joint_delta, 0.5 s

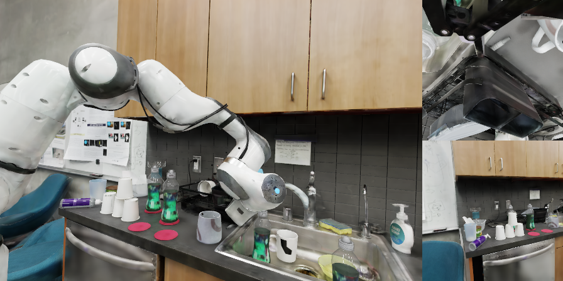R joints -41 27 -6 -107 81 109 52, 601 -321 258, 75 53 -39, -56 82 4, 88. Camera -163 -563 499, 91 41 0, 41 -91 4

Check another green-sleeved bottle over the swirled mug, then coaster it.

R491634487653495541528501
